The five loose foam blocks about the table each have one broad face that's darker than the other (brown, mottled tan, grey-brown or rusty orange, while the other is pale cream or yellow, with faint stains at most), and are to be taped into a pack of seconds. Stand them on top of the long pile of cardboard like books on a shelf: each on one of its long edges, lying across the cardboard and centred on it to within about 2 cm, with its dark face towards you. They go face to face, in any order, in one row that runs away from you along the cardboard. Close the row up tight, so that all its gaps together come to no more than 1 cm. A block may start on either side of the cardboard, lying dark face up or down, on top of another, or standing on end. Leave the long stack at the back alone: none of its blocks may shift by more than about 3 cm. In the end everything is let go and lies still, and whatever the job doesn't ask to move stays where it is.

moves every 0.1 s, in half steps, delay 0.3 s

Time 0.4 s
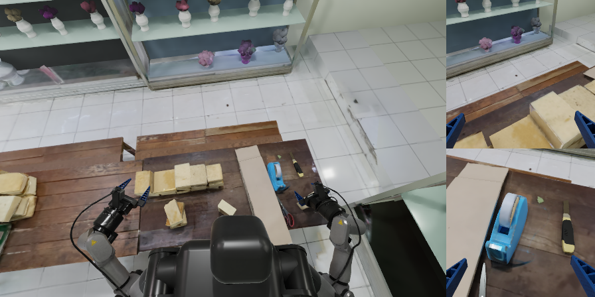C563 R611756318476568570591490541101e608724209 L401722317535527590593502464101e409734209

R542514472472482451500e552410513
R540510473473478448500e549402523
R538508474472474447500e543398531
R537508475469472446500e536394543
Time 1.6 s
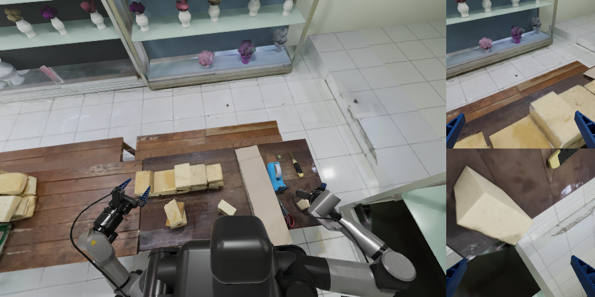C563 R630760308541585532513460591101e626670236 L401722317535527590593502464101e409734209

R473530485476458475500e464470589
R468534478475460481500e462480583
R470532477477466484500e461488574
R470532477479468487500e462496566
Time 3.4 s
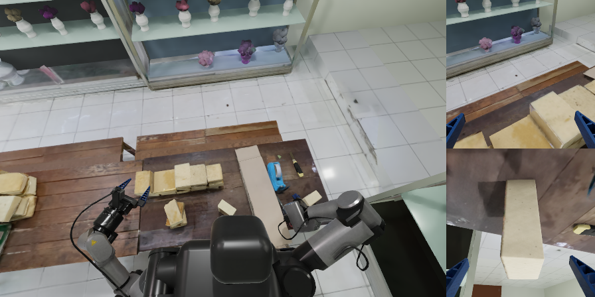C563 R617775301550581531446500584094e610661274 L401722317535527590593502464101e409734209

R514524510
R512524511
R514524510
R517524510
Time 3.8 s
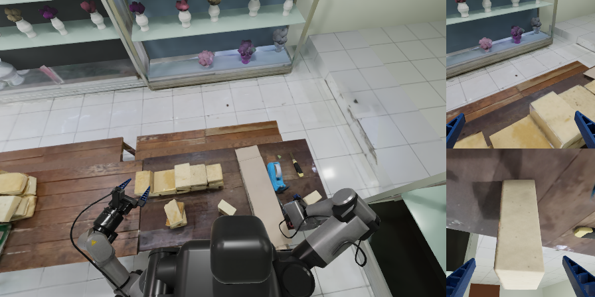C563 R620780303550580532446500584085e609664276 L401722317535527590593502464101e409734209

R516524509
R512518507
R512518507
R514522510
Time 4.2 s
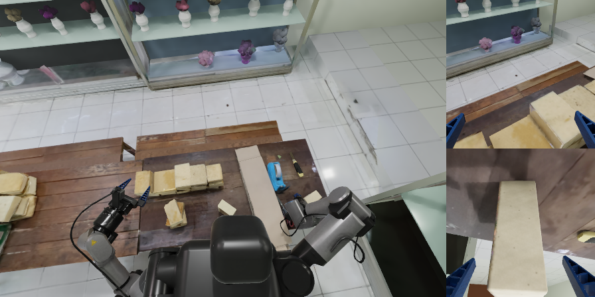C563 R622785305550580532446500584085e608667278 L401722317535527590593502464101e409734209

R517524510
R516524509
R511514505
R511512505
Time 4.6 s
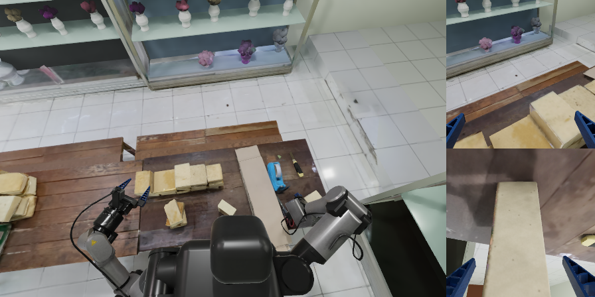C563 R625789307550580532446500584085e608670280 L401722317535527590593502464101e409734209

R510516508
R508510504500500500460
R504504502500500500460
R501500502500500500460
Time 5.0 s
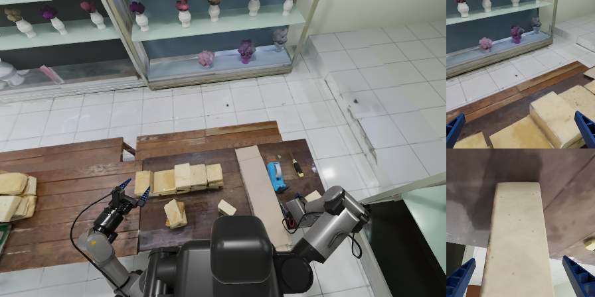C563 R627792308550580532446500584085e608672281 L401722317535527590593502464101e409734209

R501500502500500500460
R501500502500500500460
R501500502500500500460
R501500502500500500460
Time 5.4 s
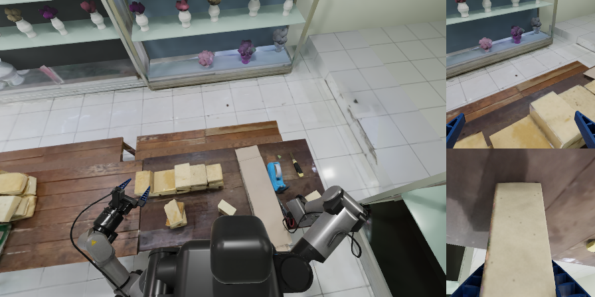C563 R627793308550580532446500584050e607673281 L401722317535527590593502464101e409734209

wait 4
R500488500
R500476500
R502478499
R502478499
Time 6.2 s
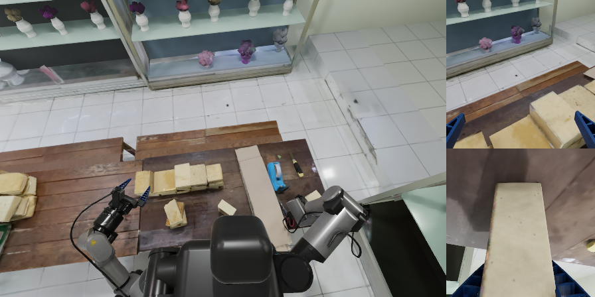C563 R627791309550580532446500584049e608672280 L401722317535527590593502464101e409734209

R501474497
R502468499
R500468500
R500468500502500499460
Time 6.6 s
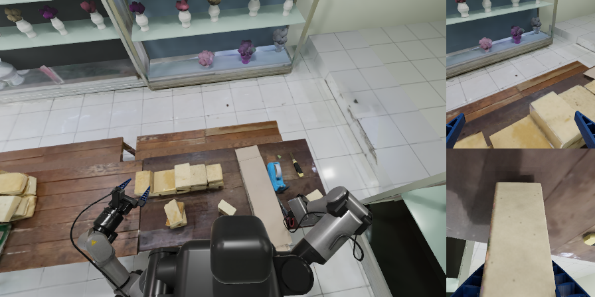C563 R627787309550580532446501584049e609668278 L401722317535527590593502464101e409734209

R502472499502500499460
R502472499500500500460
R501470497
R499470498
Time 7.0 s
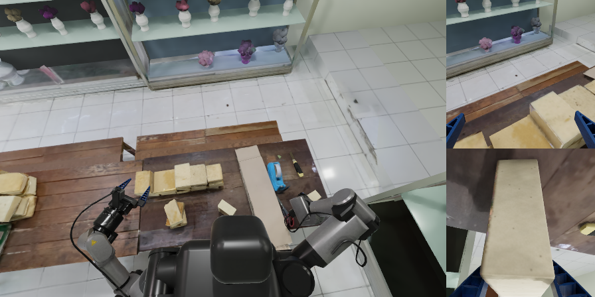C563 R627781309550580533445500584051e610663275 L401722317535527590593502464101e409734209

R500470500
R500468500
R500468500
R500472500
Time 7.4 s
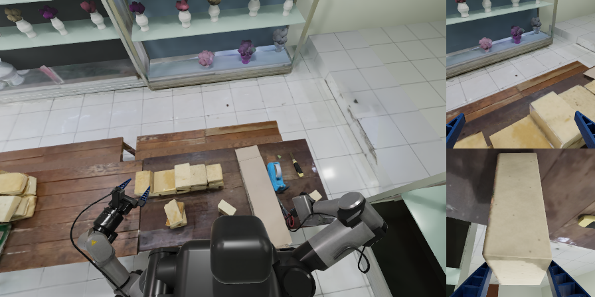C563 R627775308550580532445501584050e612658270 L401722317535527590593502464101e409734209

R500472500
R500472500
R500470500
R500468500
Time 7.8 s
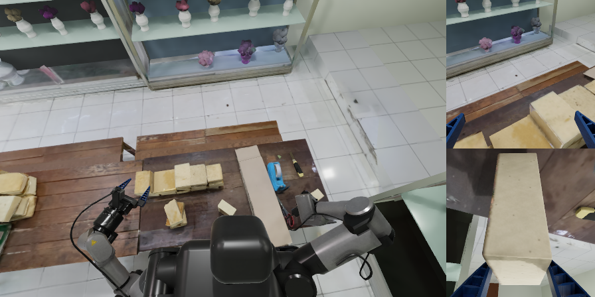C563 R627770308550580532445501584050e613655266 L401722317535527590593502464101e409734209

R498468501
R498470501
R498472501
R500470500
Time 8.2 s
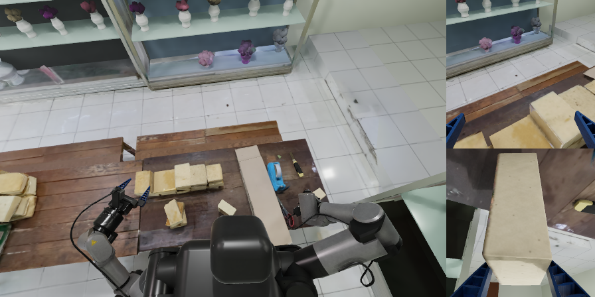C563 R627764308550580532445501584049e614651261 L401722317535527590593502464101e409734209

R500478500
R498490501
hold
hold
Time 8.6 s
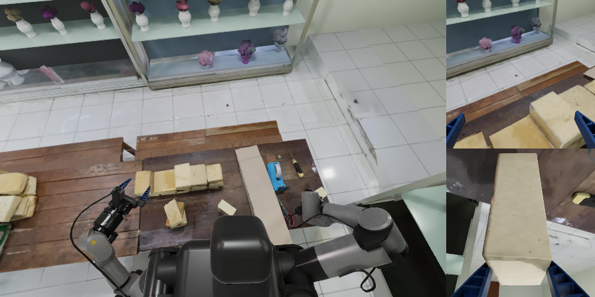C563 R628759309550580532446500584048e614648257 L401722317535527590593502464101e409734209

hold
R499512498
R499524498
R501518497
R502520496
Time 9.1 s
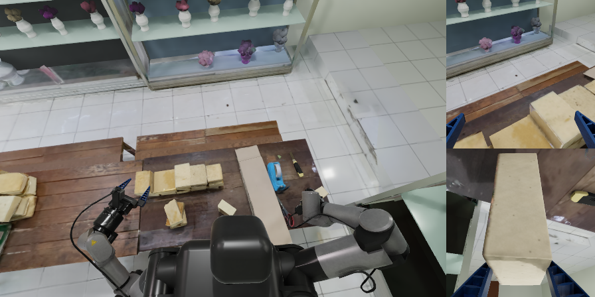C563 R627759309550580533445500583049e614648257 L401722317535527590593502464101e409734209

R503524501
R503530498
R503532498
R502526496
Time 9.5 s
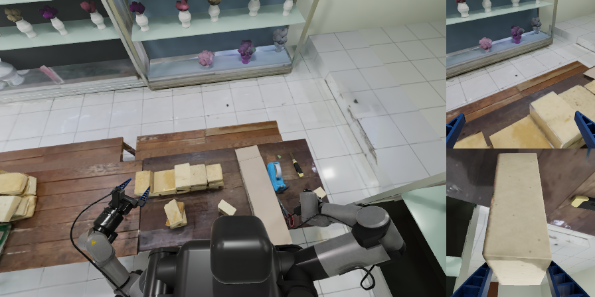C563 R627763309550580533445500584049e615652260 L401722317535527590593502464101e409734209

R502526496
R502528499
R502532499
R501532497
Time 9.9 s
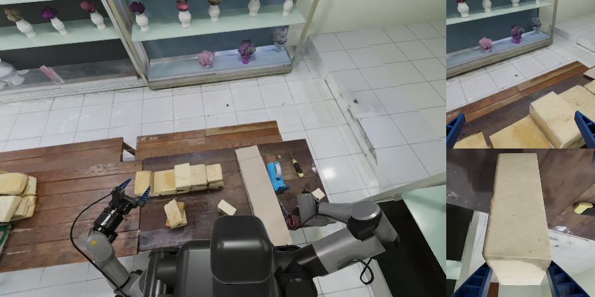C563 R627770309550580533445500584049e614655265 L401722317535527590593502464101e409734209

R501524497
R501524497
R500528500
R502524499
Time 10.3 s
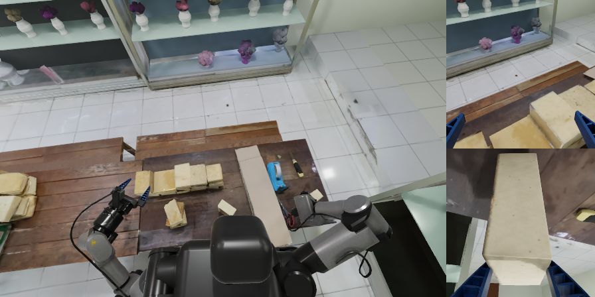C563 R627774308550580532445500584049e613659269 L401722317535527590593502464101e409734209

R502518499
R500512500
R500506500501500502517
R500502500501500502517
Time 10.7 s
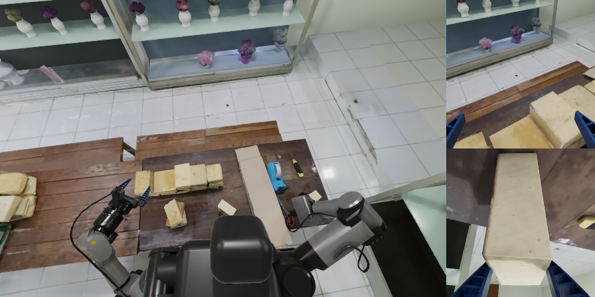C563 R627779308550580532445501584049e612661272 L401722317535527590593502464101e409734209

R500502500500502500515
hold
hold
hold
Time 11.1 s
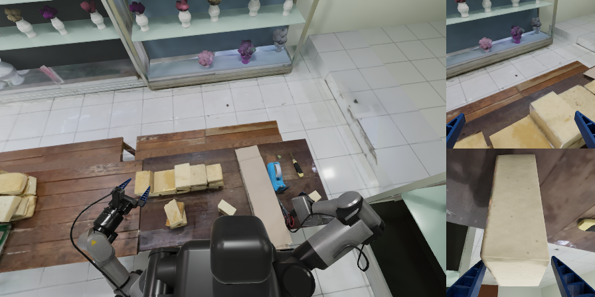C563 R627780308550580532446500584065e612662273 L401722317535527590593502464101e409734209

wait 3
R500512500
R500524500
R499520498
R499522498
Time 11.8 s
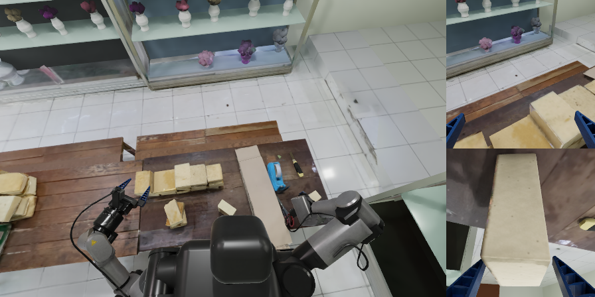C563 R627780309550580532446500584065e611663274 L401722317535527590593502464101e409734209

R500528500
R499532498
R498532497
R496522498
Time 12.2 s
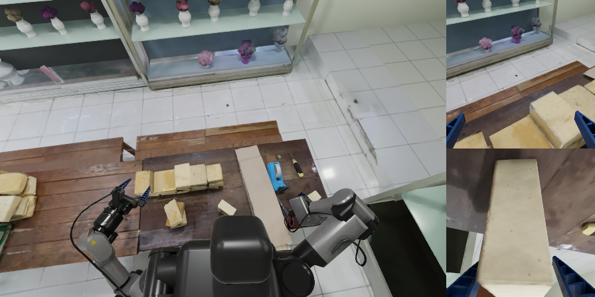C563 R628785309551580532446500584065e610667277 L401722317535527590593502464101e409734209

R499522498
R500528500
R499522498
R498510497500498500460
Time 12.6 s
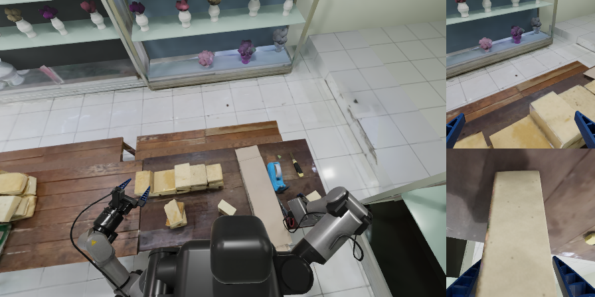C563 R628790309551580532446500584065e608671279 L401722317535527590593502464101e409734209

R497502499500498500460
R497500499498500501460
R497500499498500501460
R497500499500500500460
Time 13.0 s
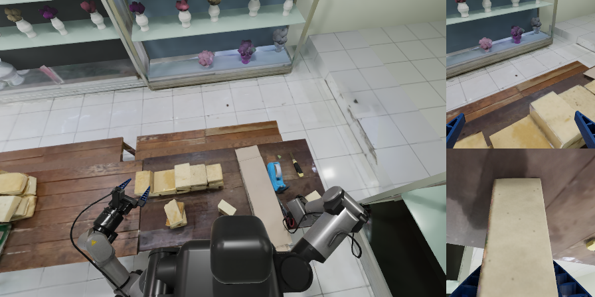C563 R628793309551580533446500584050e608674281 L401722317535527590593502464101e409734209

R499500498500500500460
hold
hold
hold
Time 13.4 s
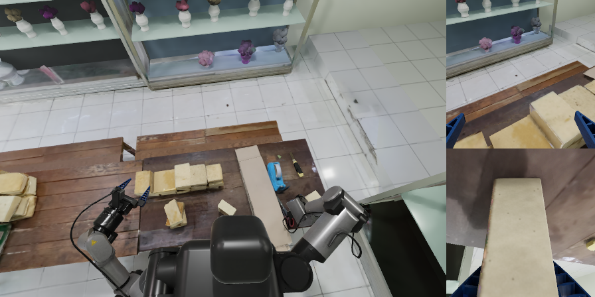C563 R627793308551580532446500584050e608673280 L401722317535527590593502464101e409734209

hold
R500488500
R500476500
R501478502
R502478503
R504472502
R504468502
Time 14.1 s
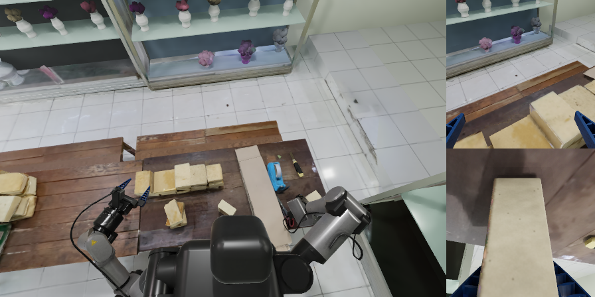C563 R627790308550580532446500584050e609670279 L401722317535527590593502464101e409734209

R501468502
R501468502
R502470503
R504470502
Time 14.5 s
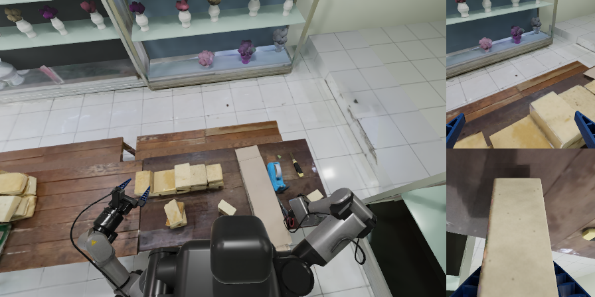C563 R627784308550580532446500584050e610666276 L401722317535527590593502464101e409734209

R503470501
R501470502
R502468503
R502468503
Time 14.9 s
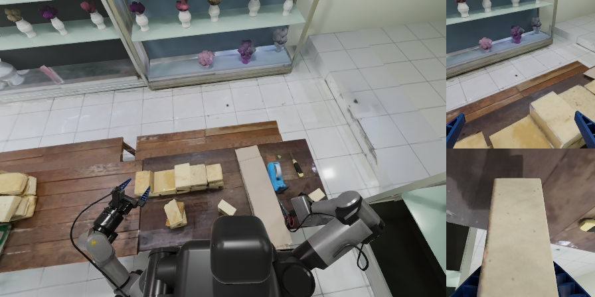C563 R627778308550580532446500584050e612661272 L401722317535527590593502464101e409734209

R502468503
R502472503
R502472503
R501470502
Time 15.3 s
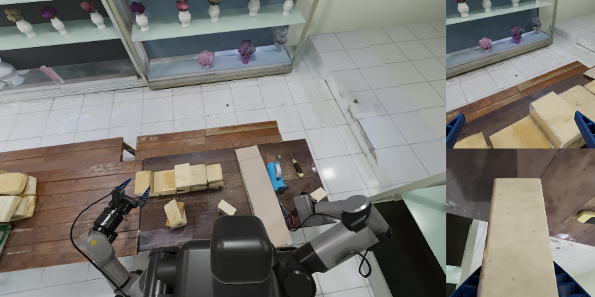C563 R627773308550580532446500584050e613657267 L401722317535527590593502464101e409734209

R501468502
R502468503
R502468503
R501470504
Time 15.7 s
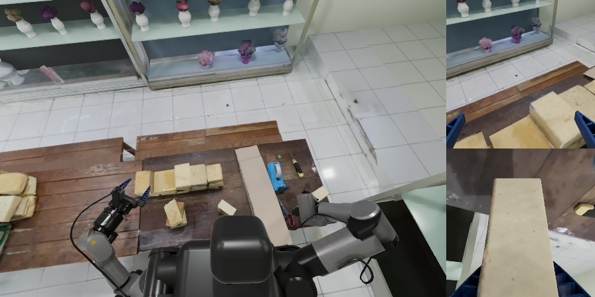C563 R627766308550580532446501584050e615654262 L401722317535527590593502464101e409734209

R499470503
R501468502
R502476503
R501488504
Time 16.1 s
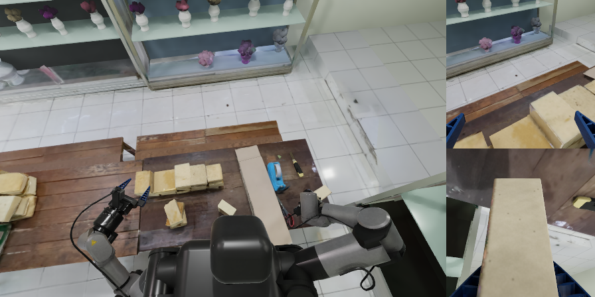C563 R627761308550580532446501584050e616651257 L401722317535527590593502464101e409734209

hold
hold
hold
hold
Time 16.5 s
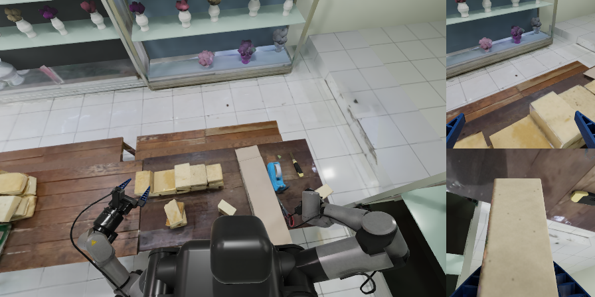C563 R627758308550580532446500584050e616649254 L401722317535527590593502464101e409734209

R495502496497500507490
R486506490494502513490
R483504492494504516490
R480504492493504519490
R480504492493504519490
R487502494494504513490
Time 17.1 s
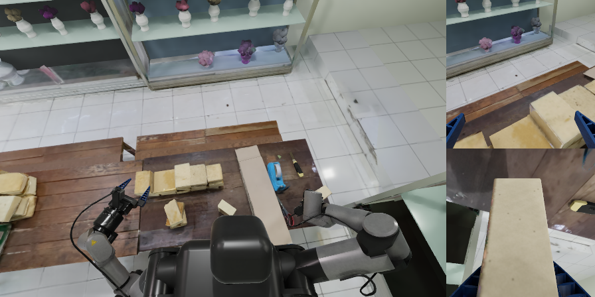C563 R624760306543586528447499585050e615647253 L401722317535527590593502464101e409734209

R487502494494502513490
R482506491493504519490
R482506491493506519490
R487504494494504513490
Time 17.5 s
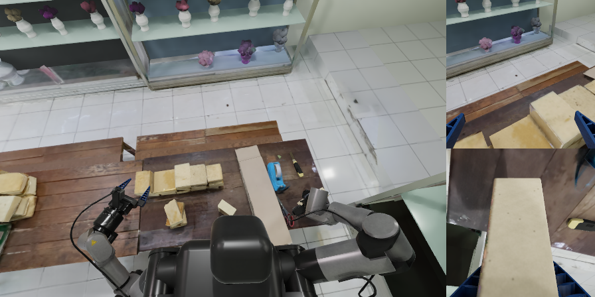C563 R619762304532592522449497586050e613643253 L401722317535527590593502464101e409734209

R486506493494502513490
R481508489493504519490
R482510488492506520490
R487506494496504515490
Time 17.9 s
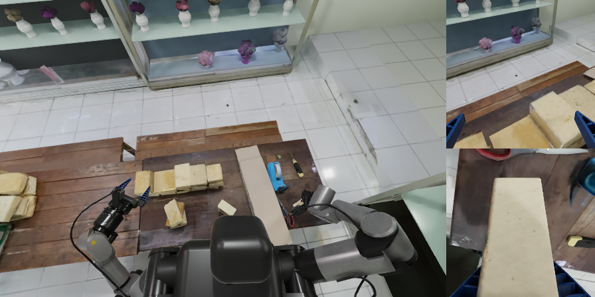C563 R614764301519597516452495588050e611641253 L401722317535527590593502464101e409734209

R483508492496504515490
R479510490493504519490
R479510490492506520490
R483508492494506516490
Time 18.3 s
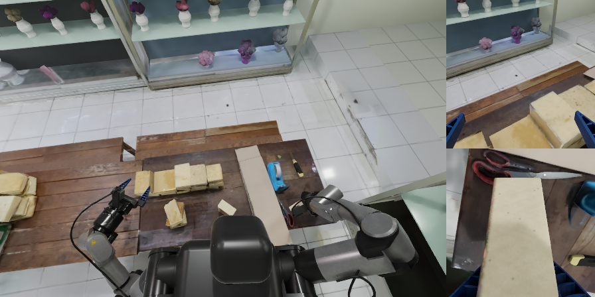C563 R610765298508599511455494589050e612642252 L401722317535527590593502464101e409734209

R481508493494504516490
R479510490493504519490
R479512490493504522490
R483510492494504516490
